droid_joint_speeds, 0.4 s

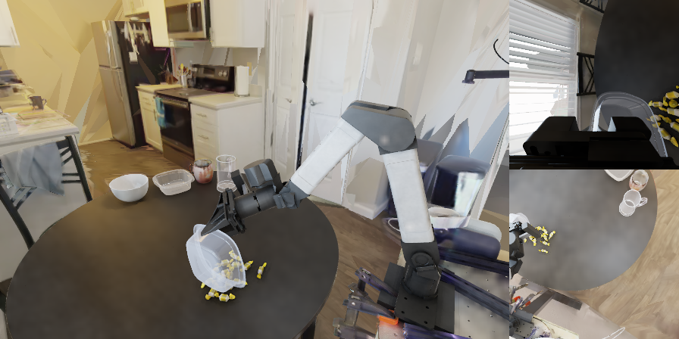R joints 10 111 53 33 -27 66, 452 190 206, 72 58 -38, -15 -40 -91, 14. Camera 52 578 625, 51 -76 -41, -83 -56 0

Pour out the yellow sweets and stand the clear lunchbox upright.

[-0.19, -0.23, 0.01, -0.62, 0.06, -0.65, 1.00]
